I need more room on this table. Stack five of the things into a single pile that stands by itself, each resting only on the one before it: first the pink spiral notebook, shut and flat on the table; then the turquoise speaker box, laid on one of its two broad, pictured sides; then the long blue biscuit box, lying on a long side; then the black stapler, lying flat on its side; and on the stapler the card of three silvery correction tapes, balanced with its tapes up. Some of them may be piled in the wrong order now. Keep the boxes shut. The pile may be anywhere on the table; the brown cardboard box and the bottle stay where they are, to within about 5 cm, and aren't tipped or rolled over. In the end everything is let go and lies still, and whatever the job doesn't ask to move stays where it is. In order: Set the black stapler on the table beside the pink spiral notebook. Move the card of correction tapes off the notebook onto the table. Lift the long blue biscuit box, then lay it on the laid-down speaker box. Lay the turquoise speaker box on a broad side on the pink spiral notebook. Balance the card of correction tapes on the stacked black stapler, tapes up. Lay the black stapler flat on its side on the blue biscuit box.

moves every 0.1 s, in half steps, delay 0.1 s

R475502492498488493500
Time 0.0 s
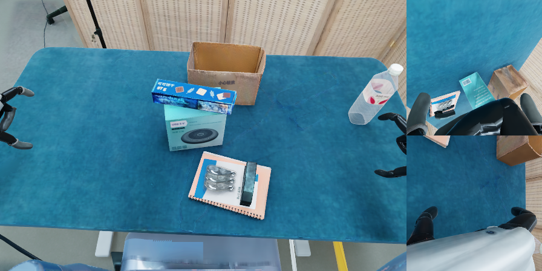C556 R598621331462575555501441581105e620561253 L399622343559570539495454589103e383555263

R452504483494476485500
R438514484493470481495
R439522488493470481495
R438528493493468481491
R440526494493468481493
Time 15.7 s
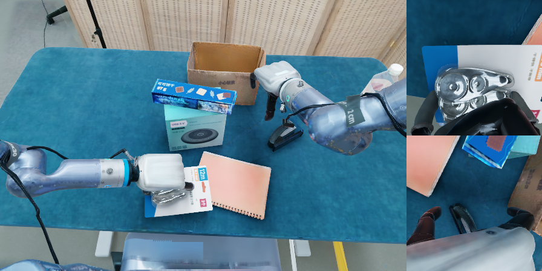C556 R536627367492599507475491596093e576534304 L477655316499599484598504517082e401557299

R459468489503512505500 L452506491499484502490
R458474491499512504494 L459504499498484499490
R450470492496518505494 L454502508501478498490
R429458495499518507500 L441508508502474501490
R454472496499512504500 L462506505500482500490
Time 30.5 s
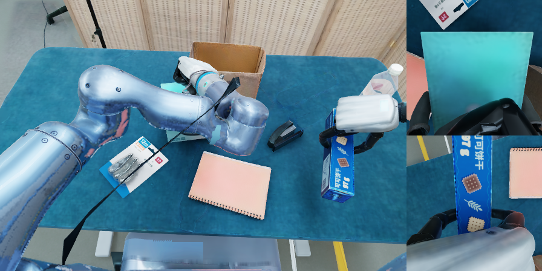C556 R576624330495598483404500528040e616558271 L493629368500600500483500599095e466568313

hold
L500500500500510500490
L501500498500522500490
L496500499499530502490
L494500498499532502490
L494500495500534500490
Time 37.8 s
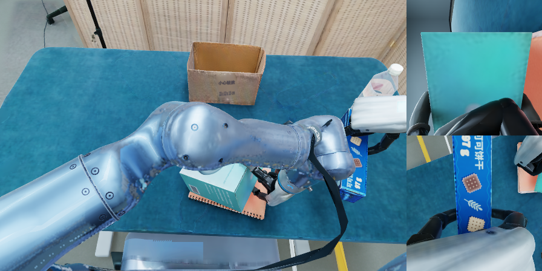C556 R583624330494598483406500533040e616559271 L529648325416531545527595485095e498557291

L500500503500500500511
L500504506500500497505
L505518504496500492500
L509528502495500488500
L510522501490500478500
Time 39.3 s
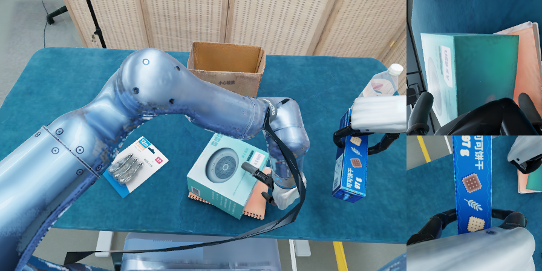C556 R583624330494598483406500533040e616559271 L535652322429559539552581471099e485552304

L508490496
L504496498
hold
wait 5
L505470497500496497500
L511440491500492494500
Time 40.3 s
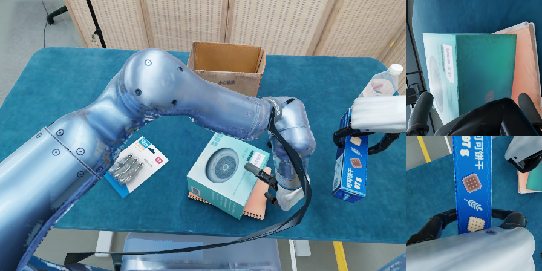C556 R583624330494598483406500533040e616559271 L536650321429559538552581472099e486551303

L516426487501492493500
L508456491
L484462500498494493500
L461454503496486489500
L454440514496482486500
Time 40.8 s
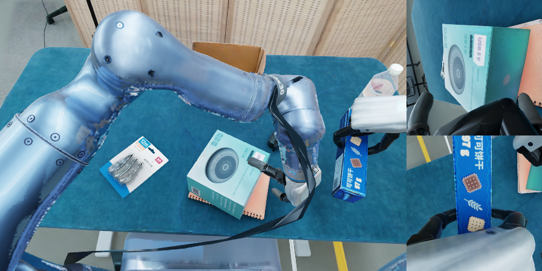C556 R583624330494598483406500533040e616559271 L535636319430564532559577475099e481540304

L473462511498490490500
L464472512495488491500
L447472510491484489500
L435464519490480487500
L461478509493488489500
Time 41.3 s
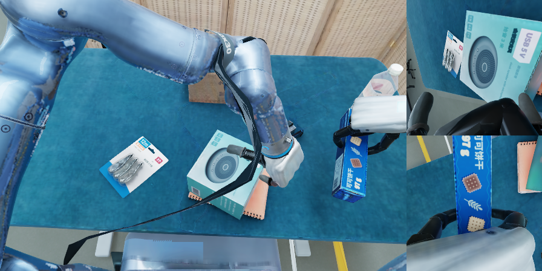C556 R583624330494598483406500533040e616559271 L524627321433572519569570480099e465530308

L458484512492486491500
L444484513488482490500
L431480520488480490500
R469500503500494500490 L432486516489478488500
R439500504501486498490 L432492516489476488500
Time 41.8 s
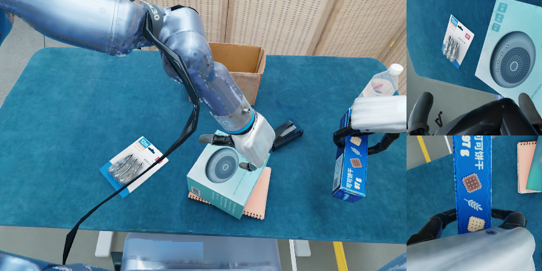C556 R583624330494598483406500533040e616559271 L510622325438579504577562485099e446527309

R426498504501482498490 L432496516489478488500
R432506503501482498490 L437500513492478488500
R431514502501480498490 L440504512493476489500
R426518501500478497490 L440506515496476489500
R452512501500486497490 L461504509498484493500
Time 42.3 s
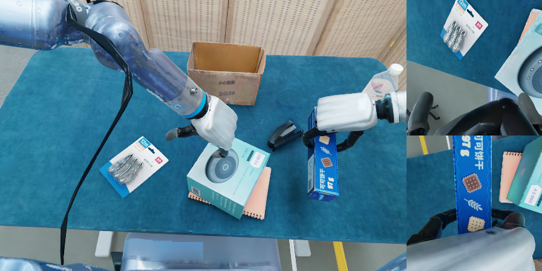C556 R565625331498599484402501518040e614559276 L494622329447584486585553497099e427527306

R452510501500486497490 L462508508501484493500
R442514501500482497490 L458512509501480490500
R425514500500476500490 L443516515502476488500
R453512500498486499490 L464510509502486494500
R453510500498486499490 L465512507504486493500
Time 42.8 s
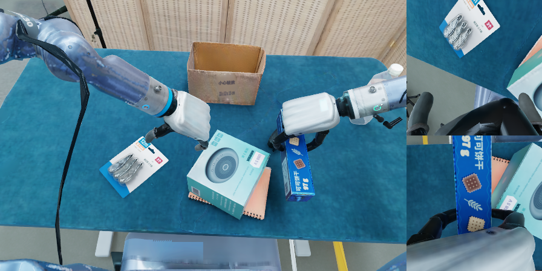C556 R551628332502599484400503502040e609561285 L484624331457588479588546511099e416527301

R442510501500480500490 L464516509506482490500
R425510500499474502490 L449522512506476490500
R453508500497484500490 L470512508504486493500
R452506499499484502490 L471516507504486493500
R442508498499480502490 L467520509507482488500
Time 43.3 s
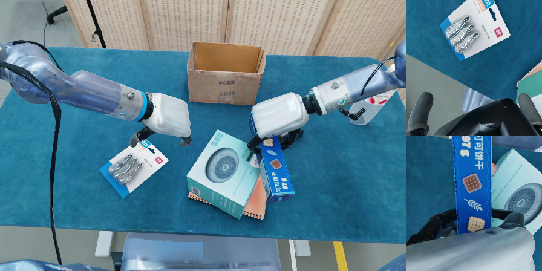C556 R537630332505599484401503486040e601564295 L475627333467592477589538525099e410527296

R424506497497474503490 L454526508509480489500
R454506498499484502490 L472516508505486494500
R456512497499486502490 L474520507505486491500
R444520498499482502490 L468526507507482488500
R429522495499478502490 L458534504506478487500e474530497
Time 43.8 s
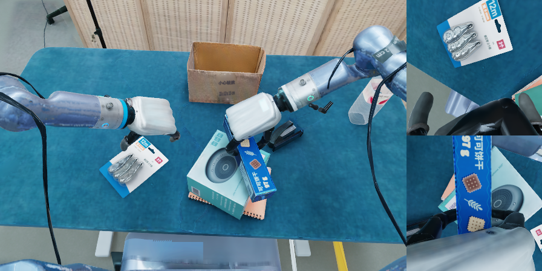C556 R524632332505599484405500470040e589568303 L467632336478595479587528540099e406529294

R460528498498488499490 L456540505508474484500
R488534498 L450548507511472481500
R503526500 L463536500506480487500
R501516498 L465536502506482487500
R501512498 L464544506508480484500
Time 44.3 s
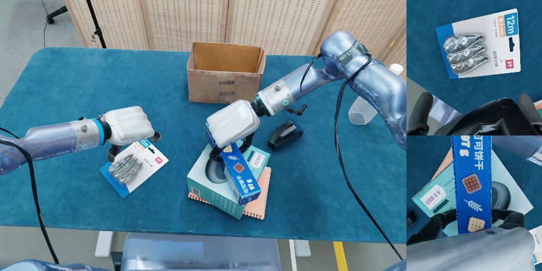C556 R516637332506599484407500463040e579572308 L457642337495598483580514558099e398540292

R501512498 L460546501504480485500
R503508500 L473538501502486488500
R503504500 L480534502502490491500
R501504498 L483532499502492494500
R501504498 L487524500501494496500
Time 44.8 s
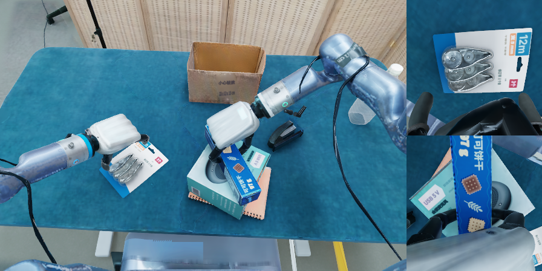C556 R516639332506599484407500463040e579573308 L449651338507599487573504569099e392554288

R501504498 L490520499501494496500
L492516501
L491514498498496496500
L493512499
L491514498500496497500
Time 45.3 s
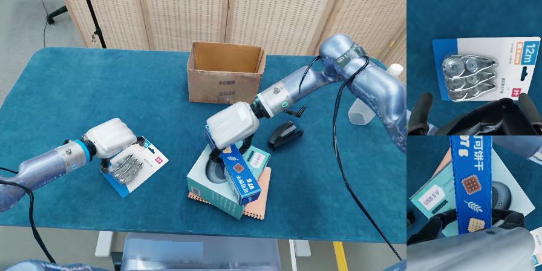C556 R516639332506599484407500463040e579573308 L447656339511599488570501572099e391559287

L493514499
L496510499
L500504497
hold
hold
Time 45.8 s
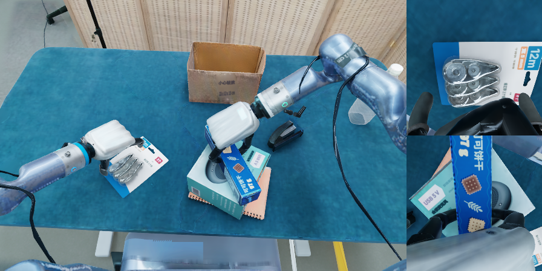C556 R516639332506599484407500463040e579572308 L446658339513598488569500573099e391562286

hold
R501500498500500500529 L503526497
R501500498500500500529 L506550492
R502488501500500500525 L506550490
R500474506499500502507 L505538494
R497454510500500503514 L504526498
R493442512502500501514 L504520495
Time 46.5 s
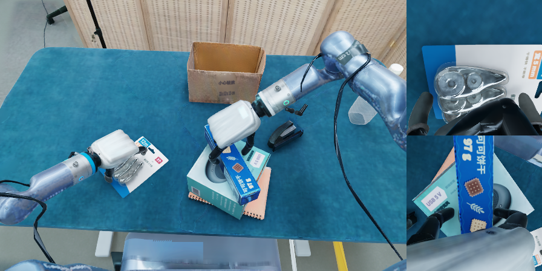C556 R517636331507598483407500463061e579571308 L447667338512598488569500573099e392570286

R514448527502514501509 L501510498501498498460
R536460541503526503500 L500504500501498498460
R534478534504522501500 L498502499500500500460
R534488531503524503500 L498502499499500502460
R542494537502530504500 L498502499499500502460
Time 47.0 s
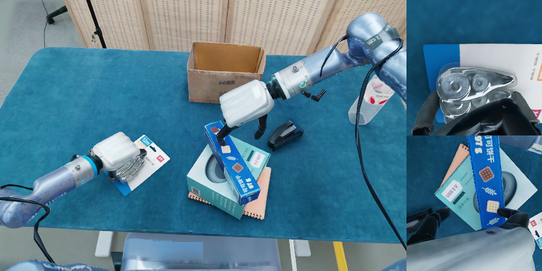C556 R522628338504599483403500476069e586566305 L447669337513598489568499573082e393572286

R554500548503538503506 L498490499500500500460
R548502545503538503506 L498478499
R548506543503538503507 L499454502
R548508543503538503505 L499436504
R548510540502538504506 L500454506
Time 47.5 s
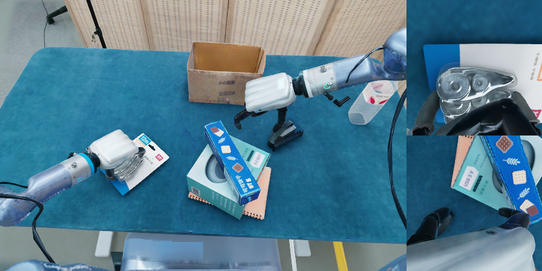C556 R534629348498599484400499507073e597567297 L447663337513598488568500573082e391568285

R548512540502538504505 L499484504
R550518540503538503506
R550520540502538501506
R552526538499540502507
R552530541499538502506
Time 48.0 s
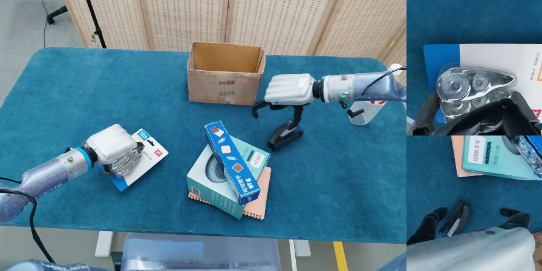C556 R546635357491599487408497540077e605570289 L447659337513598488568500573082e391564285

R550538537497536500506
R549542535497536500505
R532528521498524499500
R527530517498522499500
R527534520498524499500
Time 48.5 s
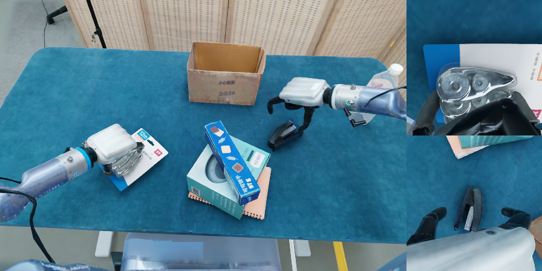C556 R557644365488599488423498563081e608574284 L447659337513598488568499573082e391564285

R533538520498524499500
R521530512500518500500
R515526510500514500500
R512524507500512500500
R510518506500510500500
